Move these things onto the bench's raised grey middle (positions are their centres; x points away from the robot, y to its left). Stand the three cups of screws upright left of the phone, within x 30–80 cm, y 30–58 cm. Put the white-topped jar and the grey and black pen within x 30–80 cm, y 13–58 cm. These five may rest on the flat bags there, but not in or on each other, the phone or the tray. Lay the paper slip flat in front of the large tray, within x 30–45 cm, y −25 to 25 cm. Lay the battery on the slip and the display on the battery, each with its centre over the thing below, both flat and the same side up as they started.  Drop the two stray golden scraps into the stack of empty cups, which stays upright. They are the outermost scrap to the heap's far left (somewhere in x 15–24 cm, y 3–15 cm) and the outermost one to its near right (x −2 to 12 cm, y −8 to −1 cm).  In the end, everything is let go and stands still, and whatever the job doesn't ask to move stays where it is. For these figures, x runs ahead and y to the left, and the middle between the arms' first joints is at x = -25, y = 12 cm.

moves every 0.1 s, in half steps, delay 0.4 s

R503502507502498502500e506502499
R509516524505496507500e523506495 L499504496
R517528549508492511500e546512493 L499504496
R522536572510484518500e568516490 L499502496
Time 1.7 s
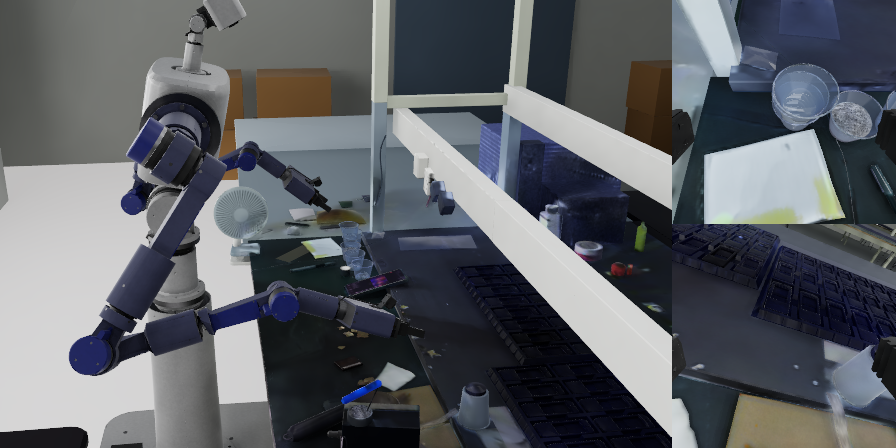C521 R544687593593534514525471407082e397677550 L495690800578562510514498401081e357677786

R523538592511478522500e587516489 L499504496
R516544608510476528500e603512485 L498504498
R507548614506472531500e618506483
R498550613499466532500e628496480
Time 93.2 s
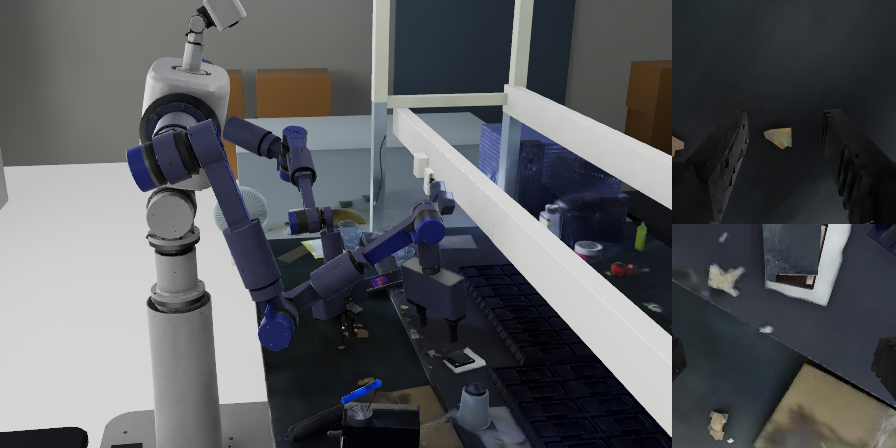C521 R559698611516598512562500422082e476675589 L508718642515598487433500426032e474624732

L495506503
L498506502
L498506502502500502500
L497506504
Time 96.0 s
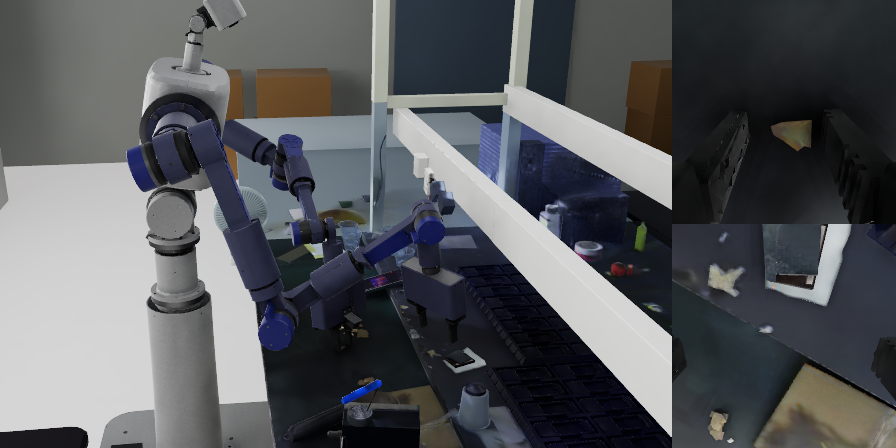C521 R559698611516598512562500422082e476675589 L507726645511599491433501426032e470629730

L500496502
hold
L498500500500500500468
L500502500500500500468
L500502500500500500482
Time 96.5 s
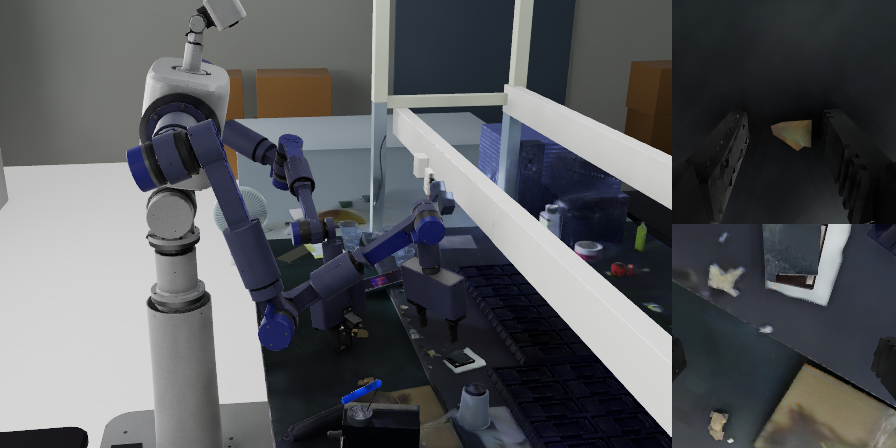C521 R559698611516598512562500422082e476675589 L507726645511599491433501426032e471629730

hold
hold
hold
hold
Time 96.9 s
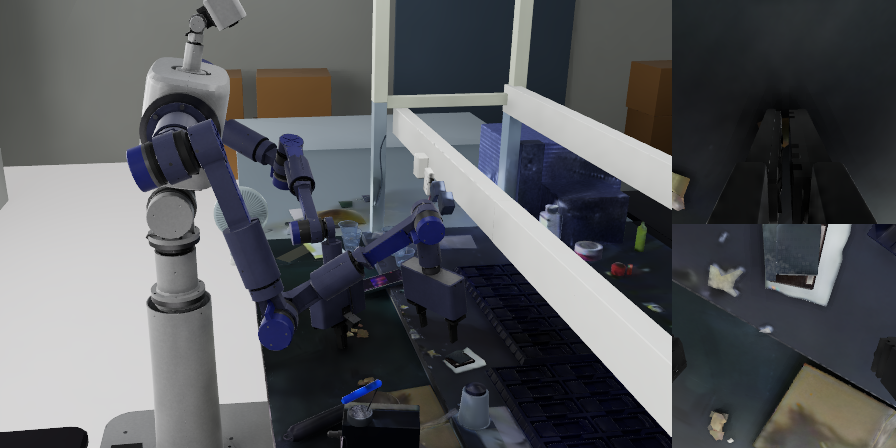C521 R559698611516598512562500422082e476675589 L506725645511599490433500425000e471629731

L500482500
L500464500
L502450541
L504442579500498498500
L509440592500496498500
L512442595
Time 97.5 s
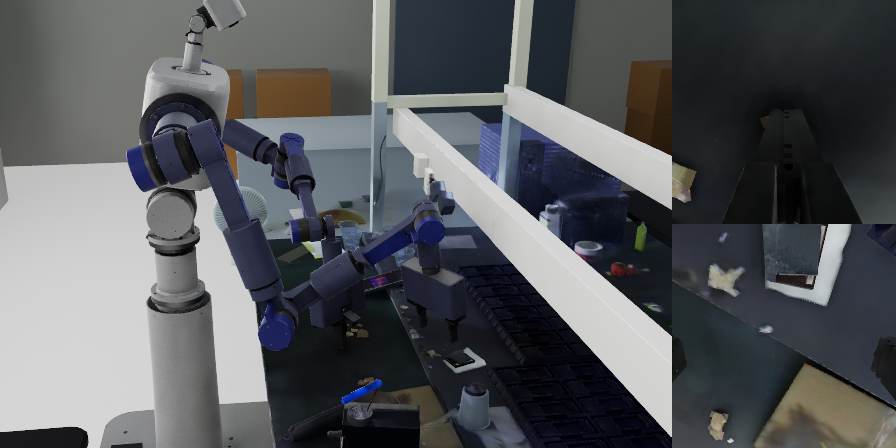C521 R559698611516598512562500422082e476675589 L506723645511599491433501426000e473627733

L510442595498496498500
L506442594
L508440596498496498500
L509442592
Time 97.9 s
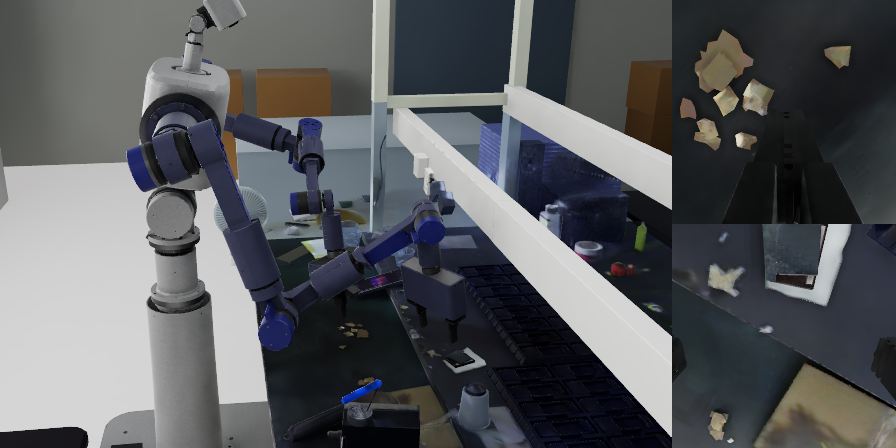C521 R559698611516598512562500422082e476675589 L506711660511599491435501424000e484621751

L506468553
L504492515
hold
hold
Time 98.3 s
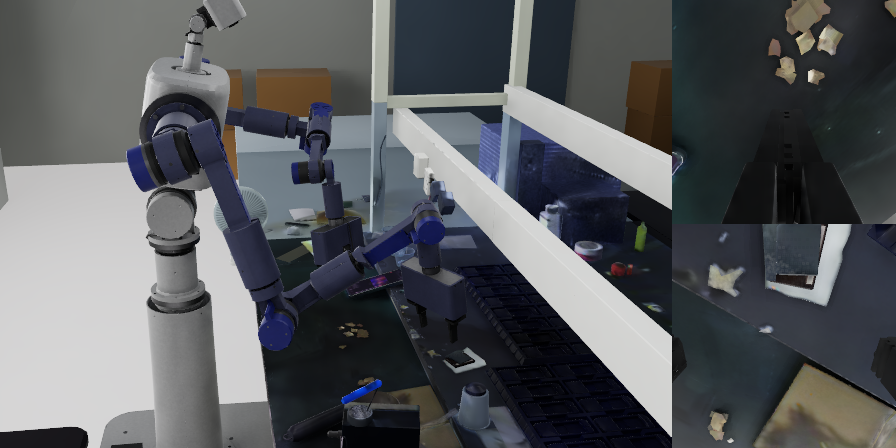C521 R559698611516598512562500422082e476675589 L507699680513599490436500423000e490615772

hold
L498500500500498500533
L500500500500498500533
L500500500500500500523
L500500500500500500506
hold
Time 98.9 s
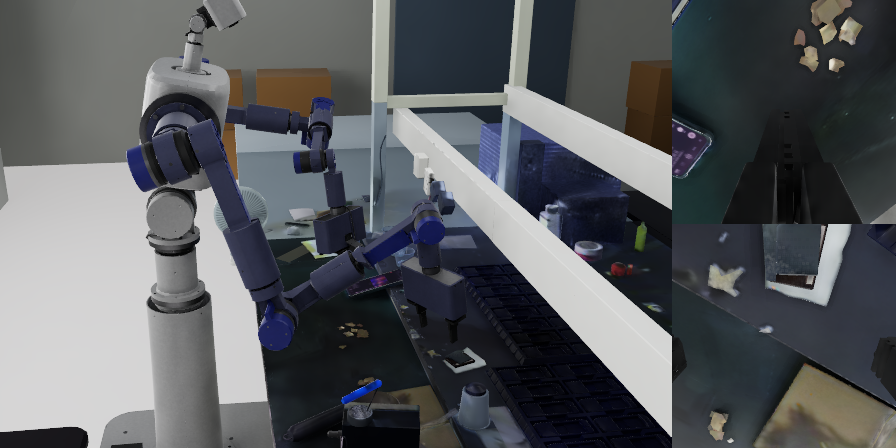C521 R559698611516598512562500422082e476675589 L508696685513599490438500422010e491613778

hold
hold
hold
hold
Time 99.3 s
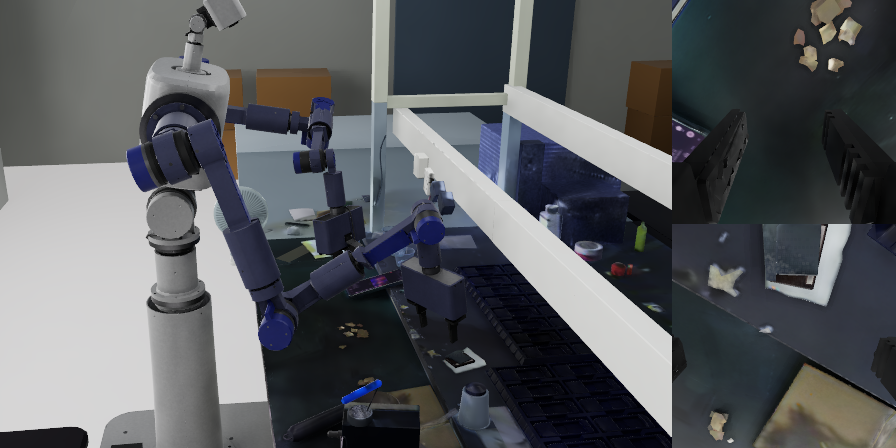C521 R559698611516598512562500422082e476675589 L508696685513599490438500422033e491614777

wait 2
L501506494e499502492
L503520480502500502500e496510473
L504538460503502505500e491520448
L503554442503502505500e486528427
L500562429503502505500e479532412
L500564421503504505500e470532401
L497562413501504504500e461532393
L495554412500504502500e455528396
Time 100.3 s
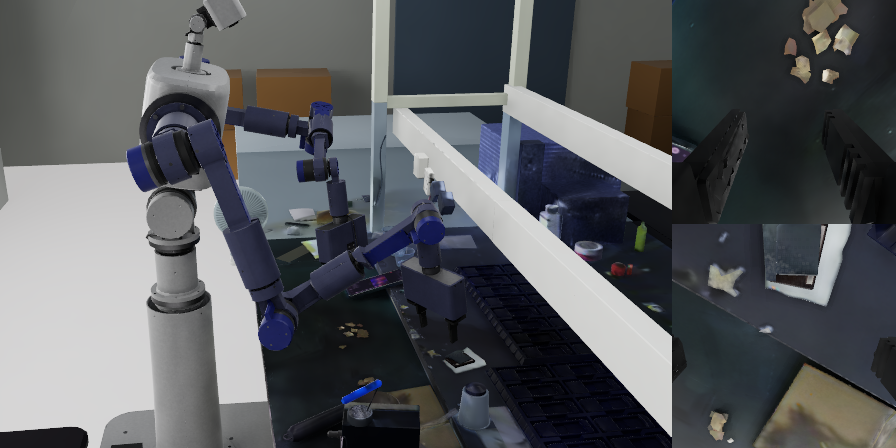C521 R559698611516598512562500422082e476675589 L509701679512599491438501422033e489616770

L489542413e450524400
L491530424498502500500e450518412
L493520436498502498500e454512429
L495510453e463508446
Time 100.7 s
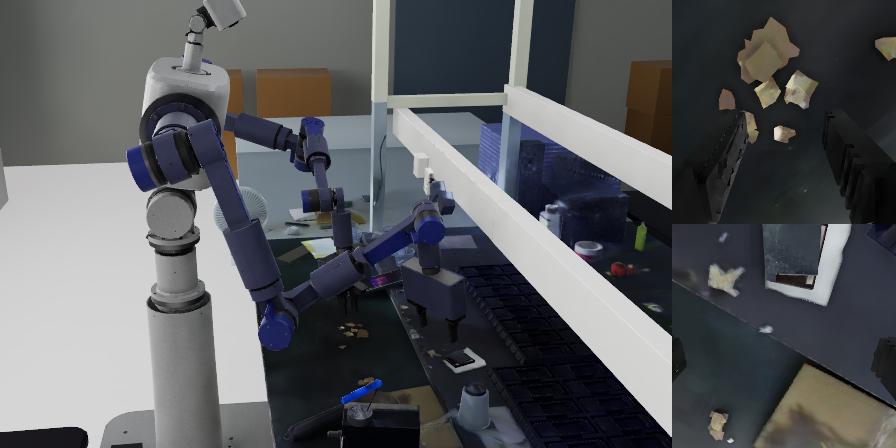C521 R559698611516598512562500422082e476675589 L510715662509599493436500424033e483622750

L494504471e478504470
L496502489e493502491
hold
hold
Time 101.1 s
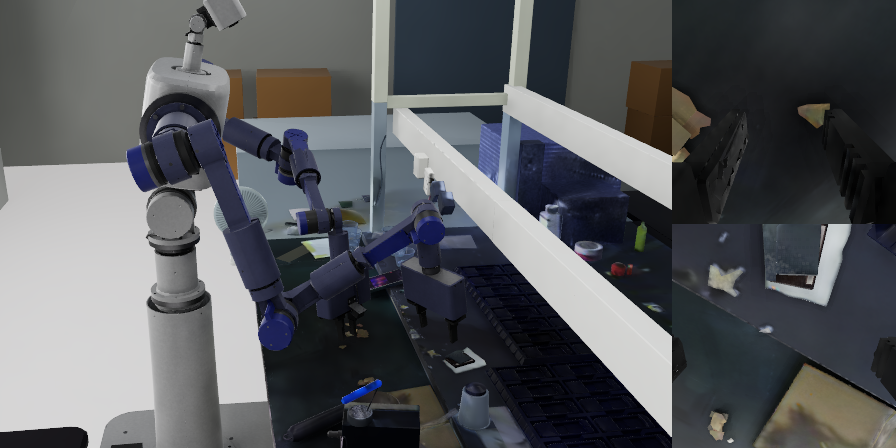C521 R559698611516598512562500422082e476675589 L509721648509599492434501425033e473626733

hold
hold
L500502500
L498504498
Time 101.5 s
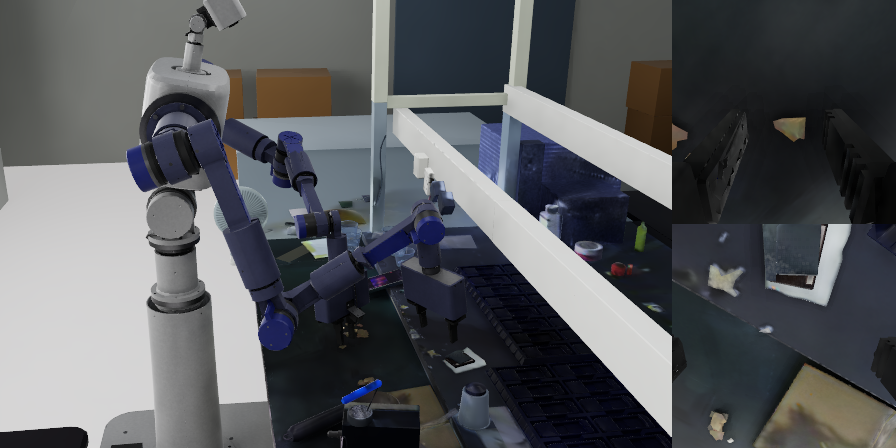C521 R559698611516598512562500422082e476675589 L508721645509599492434500425033e470626729

L498506498
L498506500
L500506500
L500506500
L498506500
L498506500
L500506500
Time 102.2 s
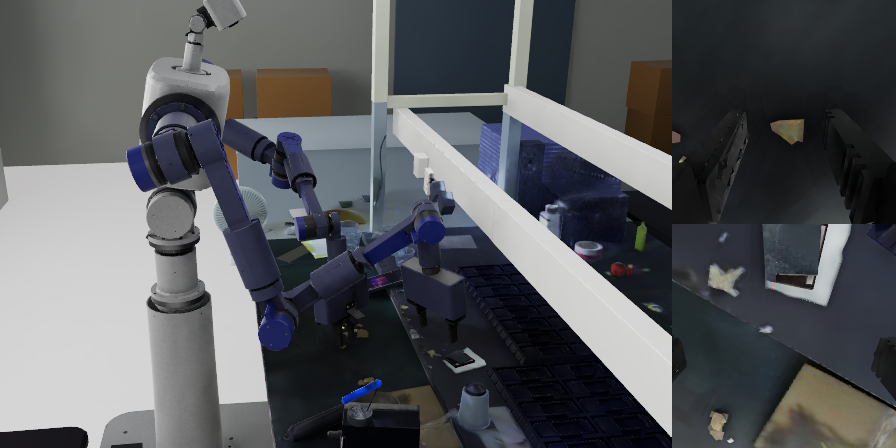C521 R559698611516598512562500422082e476675589 L508722645509599492434500425033e470627728

L498506498
L498506498
L500506500
L500506500
